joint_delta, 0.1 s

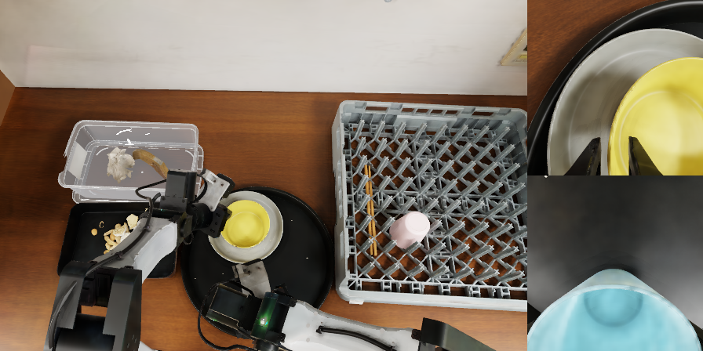R joints 71 97 61 -44 14 49, 145 49 72, 28 8 -96, 34 -94 1, 75. L joints -6 97 48 -11 23 15, 358 138 55, 39 -46 -80, -52 -83 22, 19. Camera 35 39 913, 44 1 -90, 2 -100 0

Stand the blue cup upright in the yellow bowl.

R500500500500500500492 L497462534471494494501
